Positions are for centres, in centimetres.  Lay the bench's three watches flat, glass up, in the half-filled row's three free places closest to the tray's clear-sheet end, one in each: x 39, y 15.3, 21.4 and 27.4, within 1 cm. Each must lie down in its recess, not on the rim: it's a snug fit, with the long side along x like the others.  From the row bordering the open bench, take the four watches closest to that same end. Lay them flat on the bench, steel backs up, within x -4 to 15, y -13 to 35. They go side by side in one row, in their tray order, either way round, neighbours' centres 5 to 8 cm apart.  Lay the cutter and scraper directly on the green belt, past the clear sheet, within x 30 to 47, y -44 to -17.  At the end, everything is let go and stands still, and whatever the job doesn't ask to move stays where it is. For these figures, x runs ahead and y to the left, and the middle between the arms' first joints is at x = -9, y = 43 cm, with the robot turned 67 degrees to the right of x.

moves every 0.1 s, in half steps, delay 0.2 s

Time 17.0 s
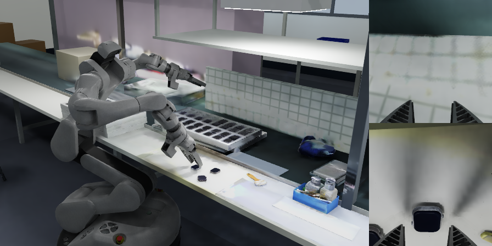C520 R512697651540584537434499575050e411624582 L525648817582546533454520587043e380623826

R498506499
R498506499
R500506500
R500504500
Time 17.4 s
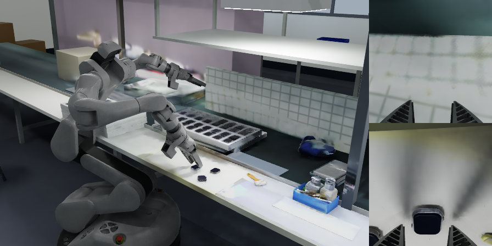C520 R512698651540584537434499575050e410625582 L525648817582546533454520587043e380623826

R500504500
R500506500
R500504500
R500504500
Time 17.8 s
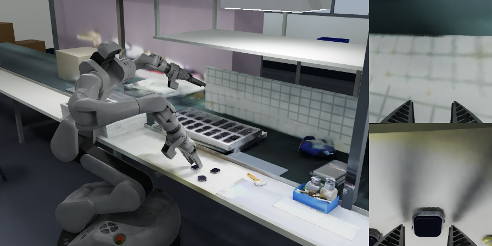C520 R512699651540584537434499575050e410625582 L525648817582546533454520587043e380623826

R500504500
hold
R499504502
R499506502
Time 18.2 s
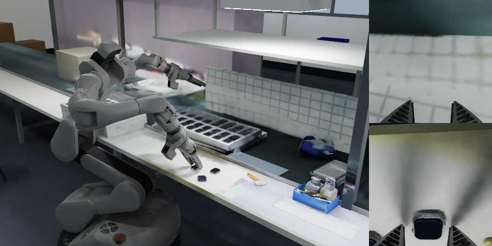C520 R512700651540584537434499575050e410625582 L525648817582546533454520587043e380623826

hold
R500502500
R501504498
hold
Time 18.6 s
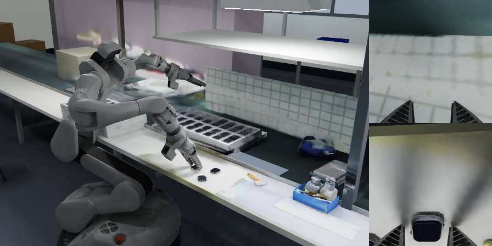C520 R512701651540584537434499575050e410625582 L525648817582546533454520587043e380623826

R500504500
R500504500
R500500500
hold
R500498500
R498496499
R497496501
R497496501
R497496501
R496494500
R497494501498500499495
R499496502498500499495
